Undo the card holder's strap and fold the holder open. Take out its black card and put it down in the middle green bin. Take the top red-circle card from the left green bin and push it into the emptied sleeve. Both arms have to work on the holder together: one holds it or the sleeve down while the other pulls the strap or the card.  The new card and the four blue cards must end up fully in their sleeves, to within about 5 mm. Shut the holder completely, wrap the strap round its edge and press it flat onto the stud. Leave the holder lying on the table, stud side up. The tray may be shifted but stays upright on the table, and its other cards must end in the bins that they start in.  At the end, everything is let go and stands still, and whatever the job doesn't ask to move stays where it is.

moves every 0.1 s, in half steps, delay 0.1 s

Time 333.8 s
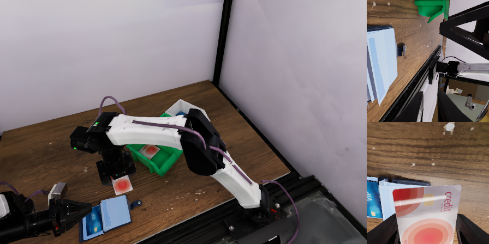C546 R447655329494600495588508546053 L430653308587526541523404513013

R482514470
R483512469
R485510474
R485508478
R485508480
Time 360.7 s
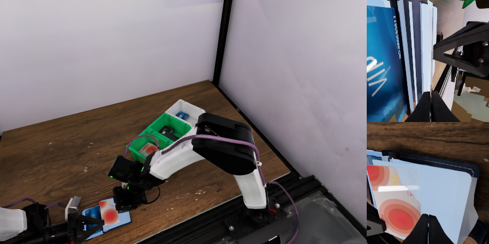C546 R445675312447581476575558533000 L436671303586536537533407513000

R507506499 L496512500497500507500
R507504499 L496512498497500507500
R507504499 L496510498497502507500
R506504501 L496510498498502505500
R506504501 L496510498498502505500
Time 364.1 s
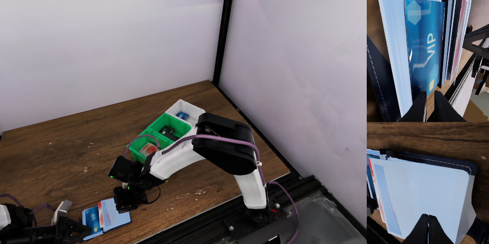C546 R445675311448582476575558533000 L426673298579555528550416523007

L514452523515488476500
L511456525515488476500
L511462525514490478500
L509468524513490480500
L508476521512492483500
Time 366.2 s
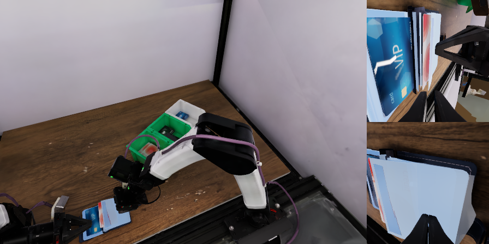C546 R445675311448582476575558533000 L428667301582544537540410518007

L503520519501504503500
L505520519
L505516519504504502500
L503512523505502502500
L502508520505502502500
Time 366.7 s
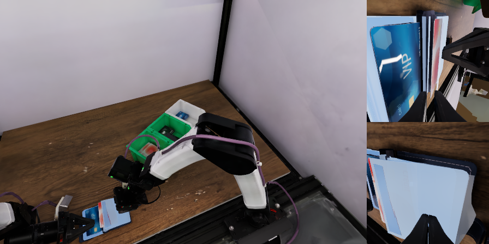C546 R445675311448582476575558533000 L428671303582545535541411518007

L506506520
L510504517
L510502513
L508498508
L506496507
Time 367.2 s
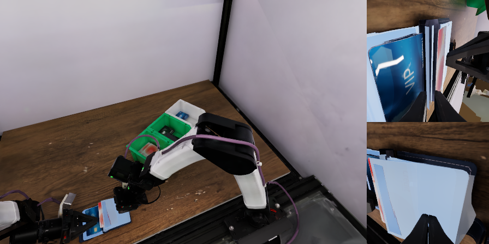C546 R445675311448582476575558533000 L429672305582546535543411518007

L504494506
L505494504
L505494504
L505494504
L503496503
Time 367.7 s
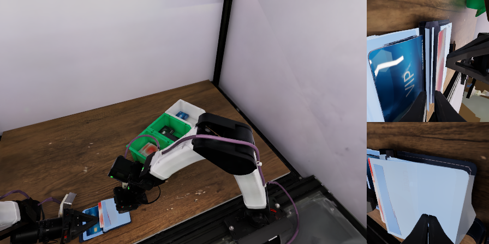C546 R446675311448582476575558533000 L430672306582545535542411517007

L501496503
hold
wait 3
L504500502
L507500503
L511502505
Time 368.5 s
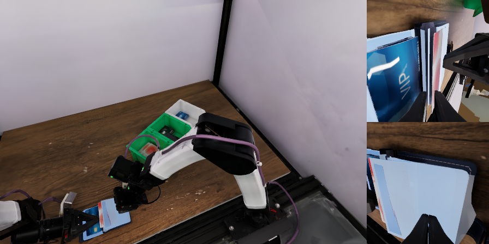C546 R446675311448582476575558533000 L430672306582545535541410517007

L512500507
L508498508
L501498507
L497498507
L498498505
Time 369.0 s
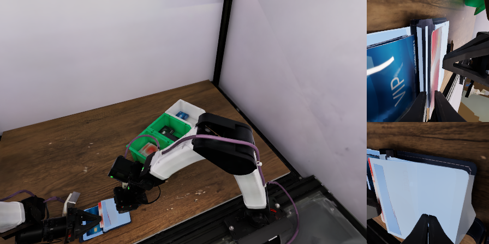C546 R446675311448582475575558533000 L432672306582545535541411517007

L498498504
L498498504
hold
hold
hold
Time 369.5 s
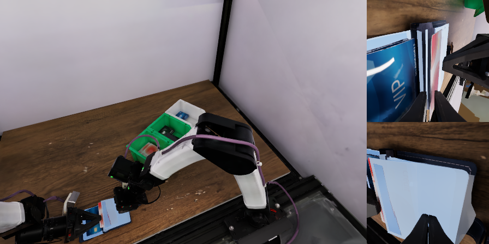C546 R446675311448582475575558533000 L432672307582545535542411517007

L500500500502500501494
L501500498500500500494
hold
hold
hold
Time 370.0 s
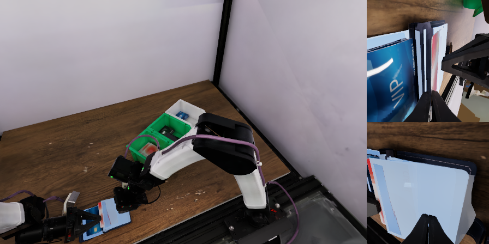C546 R446675311448582475575558533000 L432672307582545536541410516001

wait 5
L500498500
L500494500
L500490500
L503488499
L503488497
L503488497
L503492497
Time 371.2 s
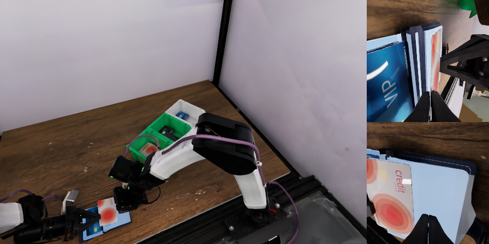C546 R446675311448582475575558533000 L432670307582545537543411514001

L503496497
L503498497
hold
hold
L485498489
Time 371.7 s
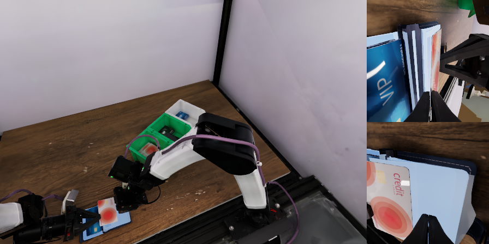C546 R446675311448582475575558533000 L432670307582545536542411515001

L469496482
L455494478497500501500
L447498477
L467504475497506503500
L474506474497508503500
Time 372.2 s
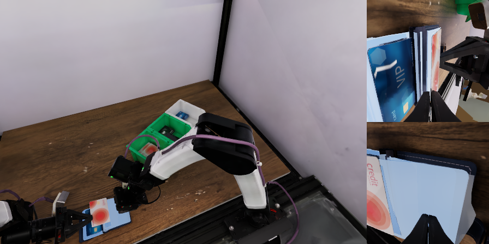C546 R446675311448582475575558533000 L425668305581544539540410518001

L477506473497510503500
L471506476497508503500
L473508482497506503500
L482510481497508501500
L484510482497508501500
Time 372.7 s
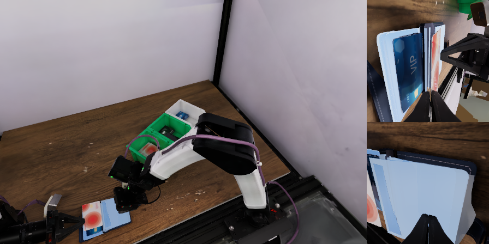C546 R446675311448582475575558533000 L421668303581544537541410517001

L483512484497506501500
L490510489497506501500
L500510491497506501500
L504510495497506501500
L506510496
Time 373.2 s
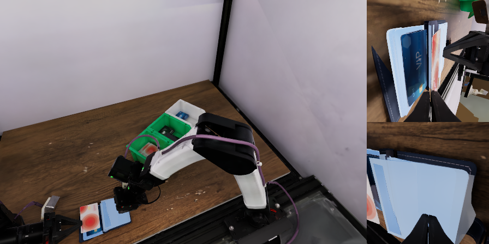C546 R446675311448582475575558533000 L420668302582544537541410517001

L503510497
L503510497
L502510496
L502510496
L500510496
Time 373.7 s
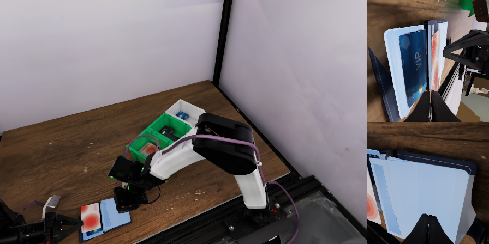C546 R446675311448582475575558533000 L420668302582544536542410516001

L501508494
L501508494
L501508494
L500506496
L499504497
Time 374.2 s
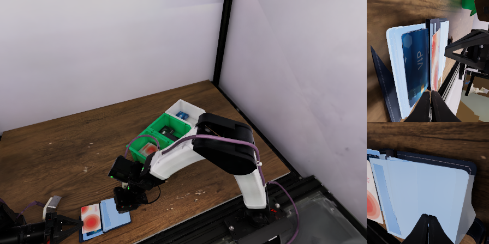C546 R446675311448582475575558533000 L420669301582545535541410517001

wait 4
L502498501
L504498502
L505498502
L505498502502498501500
L505498502
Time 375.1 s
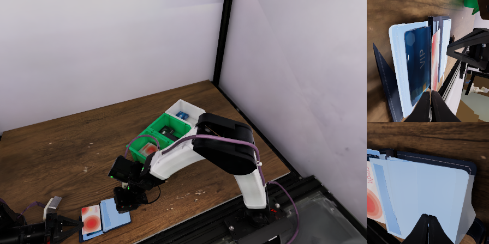C546 R446675311448582475575558533000 L421670301582545534542411517001

L504496502
L504494502
L504494502
L504494502
L504494502
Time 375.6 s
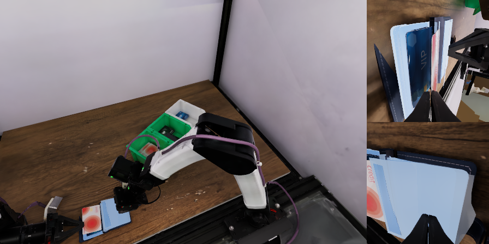C546 R446675311448582475575558533000 L421670301582545534542411518001

L503494503
L501494503
L501496503
hold
hold
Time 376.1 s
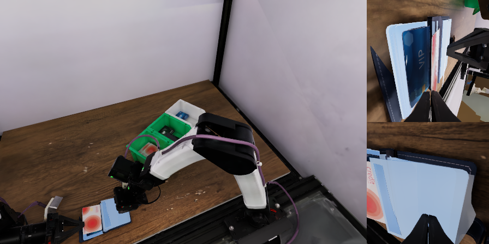C546 R446675311448582475575558533000 L421670301582546535542411517001

hold
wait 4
L500498500
L504500502
L505500502
L509500504
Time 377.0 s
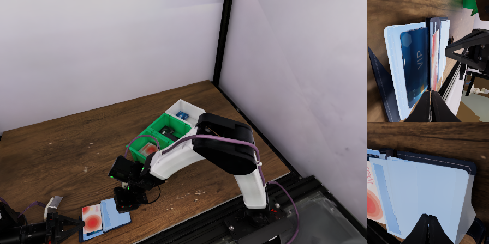C546 R446675311448582475575558533000 L422669301582545535542411517001

L508502506
L508502506
L506502507
L504500506
L502500505
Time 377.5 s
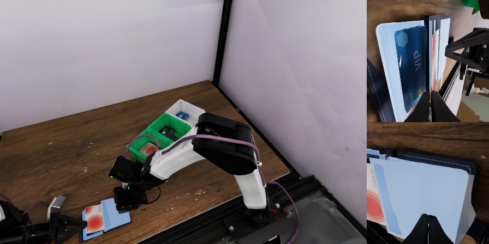C546 R446675311448582475575558533000 L423670302582545535542411517001

hold
hold
hold
hold
L505500504
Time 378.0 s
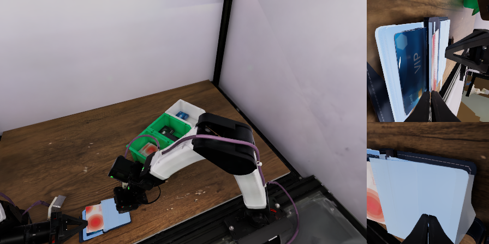C546 R446675311448582475575558533000 L423670302582545535542411517001

L508504506
L513506506
L515506506
L514508508
L513508510
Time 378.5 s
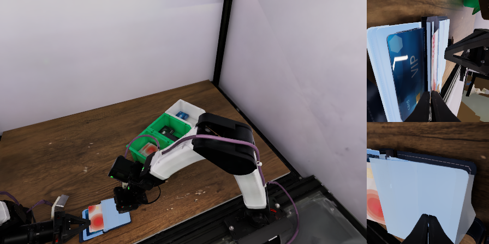C546 R446675311448582475575558533000 L426671303582545535542411516001

L512506507
L512506507
L509506508
L508506508
L504506506
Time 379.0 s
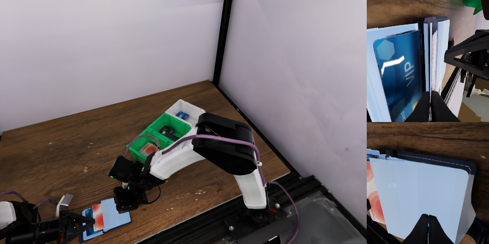C546 R446675311448582475575558533000 L428671304582545535542411517001

L500504504
L499504502
hold
hold
hold
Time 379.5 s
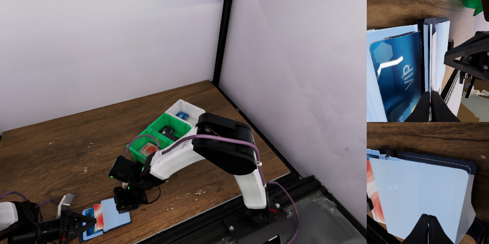C546 R446675311448582475575558533000 L429672305582545536541411517001

hold
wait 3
L498504499
L498508499
L498508499
L500506500
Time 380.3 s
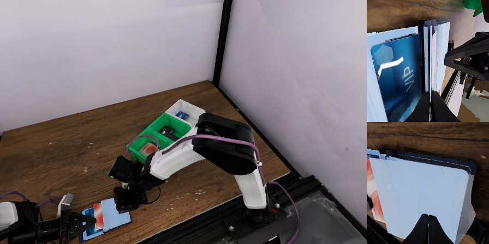C546 R446675311448582475575558533000 L428672305582545536542411516001

L501506498
L501506498
L501506498
L499506497
L499506497
L502506496
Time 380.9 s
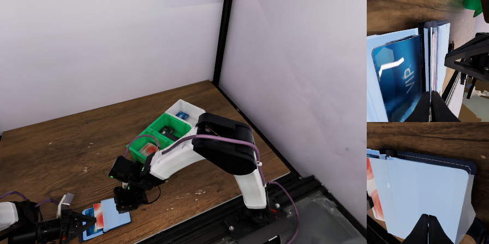C546 R446675311448582475575558533000 L428672305582545536542411516001

L499504497
L499504497
L499504497
L499504497
L499504497
L499504497
L503504497499500502506
L508502497
L510502498
L513502499
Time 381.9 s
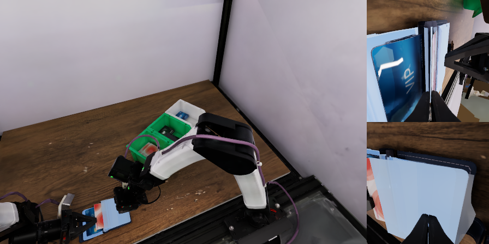C546 R446675311448582475575558533000 L429672305582543537540410516001

L512502503
L511502505
L510502507
L510504507
L512504507
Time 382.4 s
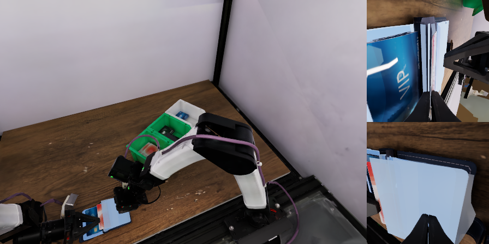C546 R446675311448582475575558533000 L432673305583543537540410516001

L512504507
L508502506
L503500503
hold
hold
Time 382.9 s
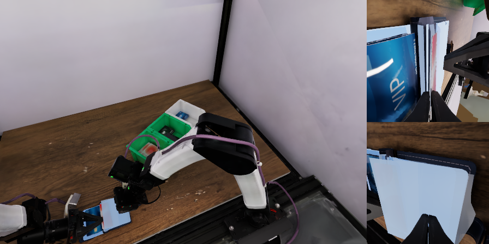C546 R446675311448582475575558533000 L433673306583543536540410516001

hold
hold
hold
hold
hold
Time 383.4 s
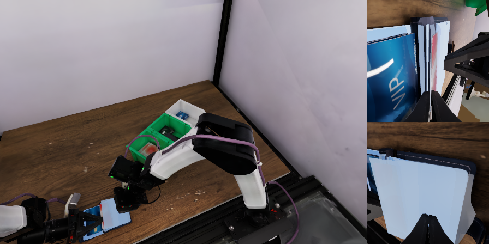C546 R446675311448582475575558533000 L433673306582545536541411517001

hold
L500500500500498500514
L500498500500498500508
L500496500501500498505
hold
L499496502
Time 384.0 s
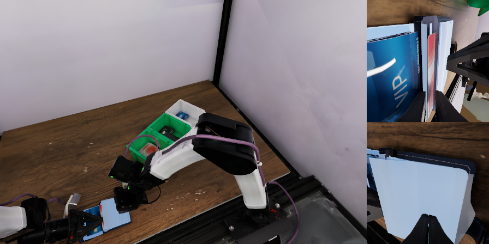C546 R446675311448582475575558532000 L433674306581547536543412518008

L499496502
L501496503
L501496503
L501496503
L501496503
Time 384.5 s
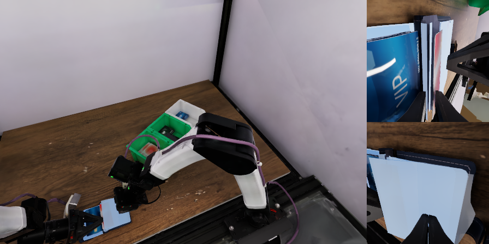C546 R446675311448582475575558532000 L433674306581546536543411518008

L501496503
L501496503
L501496503
L501496503
L501496503
L501496503
L501496503
L499494502
L497494501
L494490499
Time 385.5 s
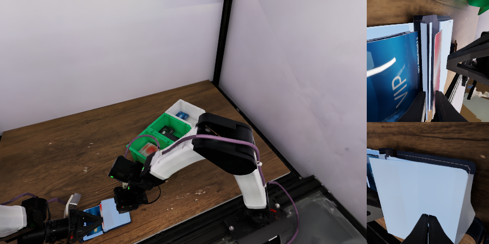C546 R446675311448582475575558532000 L433673306581546535543411518008

L488488497
L482484492
L479484489
L483486484
L482482477503504499500
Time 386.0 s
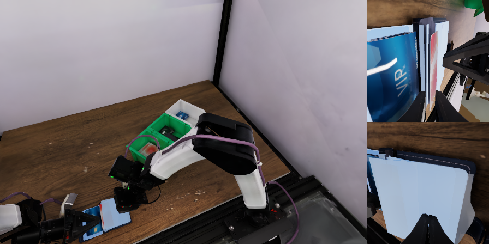C546 R446675311448582475575558532000 L430671305581545537542411518008

L478480471
L483484475
L494492480
L504500482497506501500
L504502486497506503500
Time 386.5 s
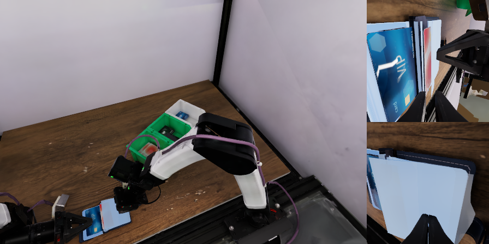C546 R446675311448582475575558532000 L427668303582543537540410515008

L500504489497504503500
L499504493
L498506495
L497506497
L497504497
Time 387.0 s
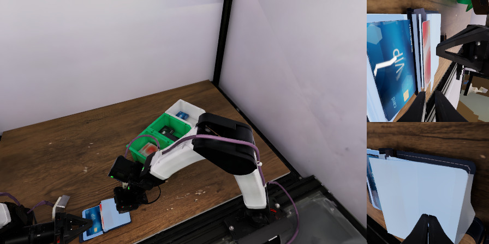C546 R446675311448582475575558532000 L428668302583543536541410515008

hold
hold
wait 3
L504506515
L509512524
L512516532
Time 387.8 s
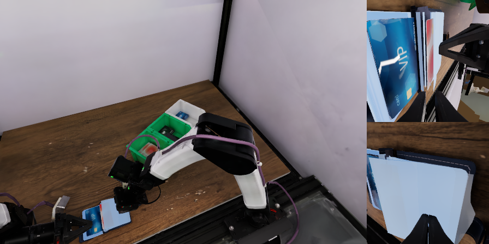C546 R446675311448582475575558532000 L428669302582545535542411516008

L511514531
L511510529501496498493
L513506525502496496493
L516504522502496496500
L516502518502496495500
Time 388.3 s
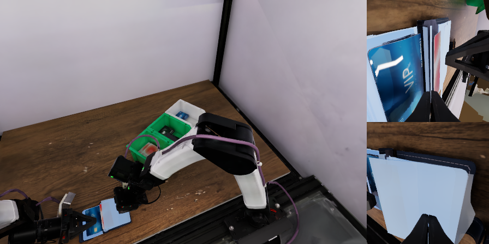C546 R446675311448582475575558532000 L429672306582547534545412516000

L517500512501496494500
L518500508501496492500
L522498505501496492500
L524498504501498492500
L521494503501498492500
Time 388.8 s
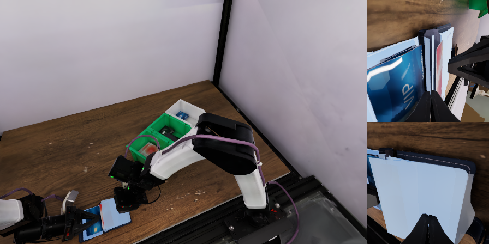C546 R446675311448582475575558532000 L431674307581548534545412517000

L515492505503498493500
L512490503503496493500
L513490501503498493500
L513490499503498493500
L513488499505500493500
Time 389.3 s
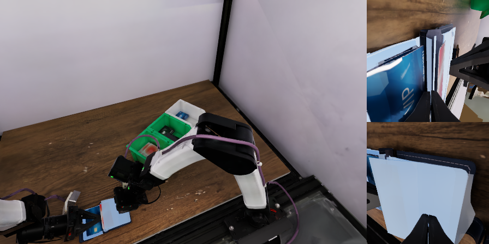C546 R446675311448582475575558532000 L431674308581548534544412518000

L511488500505500493500
L507488503504500495500
L505488504504500495500
L505488504504500495500
L505488504504500495500
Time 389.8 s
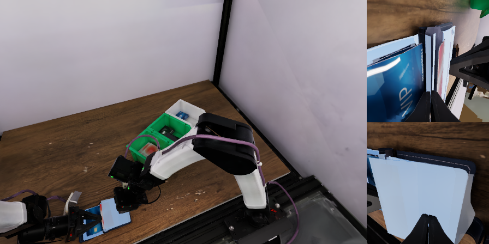C546 R446675311448582475575558532000 L432674307581547535544412518000

L503490503504500495500
L503490503504500495500
L503492503504500495500
L503492503
L501494503
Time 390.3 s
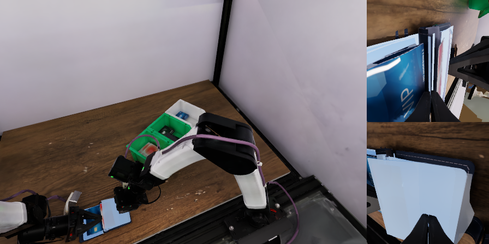C546 R446675311448582475575558532000 L432674308581547535543412518000

L502494501
L502494501
L501494503
L501496503
L501496503
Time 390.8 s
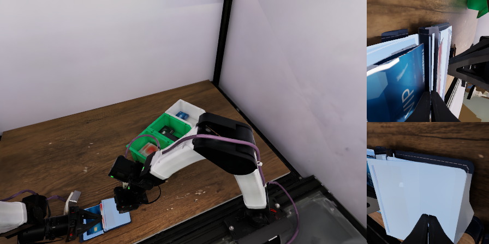C546 R446675311448582475575557532000 L432673308582546535543411517000

hold
hold
hold
hold
hold
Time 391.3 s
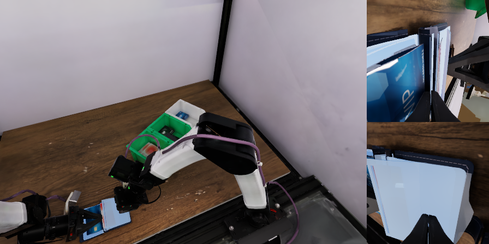C546 R446675311448582475575557532000 L432673308582545535542411517000

R496502498
R496502498
R497502501 L493498495
R496502500 L488494493
R496502498 L480490487
R496502498 L477488479
R496502500 L479492482
R494500499 L477510473490504513500
R494500499 L481520468486506516500
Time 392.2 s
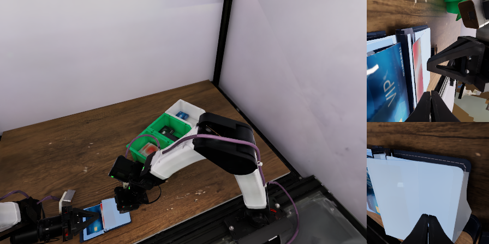C546 R446675311449582475576557532000 L431667307585535540534407511000

R494500499 L478524466486506518500
R494500499 L478524466485506520500
R494500499 L478526466485508520500
R494500499 L480526465484508521500
R494500499 L481530468484510521500
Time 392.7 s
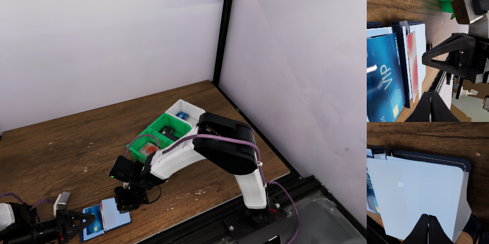C546 R446675311449582475576557532000 L429664305584534542532406511000

R494500499 L485532469482510521500
R494500499 L488536473482510521500
R494500499 L487538475480510520500
R494500499 L486540477480510522500
R494500499 L486540477480510522500
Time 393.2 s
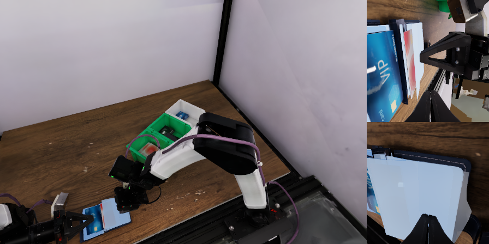C546 R446675311449582475576557532000 L429664304584533542532406510000

R494500499 L487540475480510522500
R494500499 L492540474482510521500
R494500499 L493536475484510517500
R494500499 L496532479485510515500
R494500499 L496526483488508512500
